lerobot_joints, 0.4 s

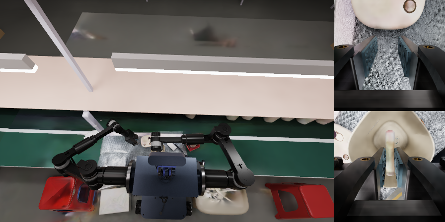R joints -3 110 -74 -94 -90 -37, 242 69 172, 1 0 -100, -76 -65 -1, 11. L joints 22 22 -109 95 -62 -141, 341 262 45, 5 -25 -97, -98 -20 0, 29. Camera -90 9 1422, 48 0 -88, 3 -100 2
{"right_j1.pos": -3.5, "right_j2.pos": 110.1, "right_j3.pos": -74.0, "right_j4.pos": -93.9, "right_j5.pos": -90.1, "right_j6.pos": -36.7, "right_grip.pos": 13, "left_j1.pos": 21.9, "left_j2.pos": 21.7, "left_j3.pos": -108.8, "left_j4.pos": 94.7, "left_j5.pos": -61.6, "left_j6.pos": -140.6, "left_grip.pos": 34}

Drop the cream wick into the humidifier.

{"right_j1.pos": -10.9, "right_j2.pos": 110.5, "right_j3.pos": -73.3, "right_j4.pos": -101.2, "right_j5.pos": -90.8, "right_j6.pos": -37.1, "right_grip.pos": 9, "left_j1.pos": 21.9, "left_j2.pos": 21.7, "left_j3.pos": -108.8, "left_j4.pos": 94.7, "left_j5.pos": -61.6, "left_j6.pos": -140.6, "left_grip.pos": 35}
